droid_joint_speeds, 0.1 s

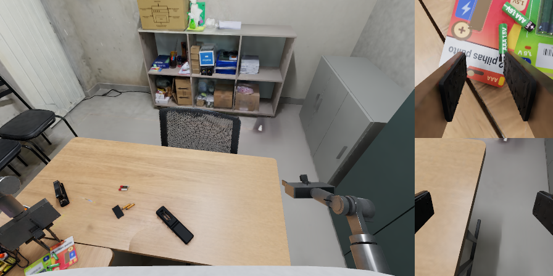R joints 110 -77 -87 -79 18 52 -9, 607 -415 108, 74 2 -68, 2 -100 -1, 94. L joints -101 -41 121 -78 -69 79 121, 359 621 50, -21 -27 -94, -80 60 0, 33. Torso joints 371. Base. Camera 61 1 901, 74 0 -68, 0 -100 0

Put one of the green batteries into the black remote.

[0.00, 0.00, 0.00, 0.00, 0.00, 0.00, 0.00, 0.00, -0.02, 0.00, 0.00, 0.11, -0.03, 0.07, 0.03, 0.66, 0.000, 0.000, 0.000, 0.00]
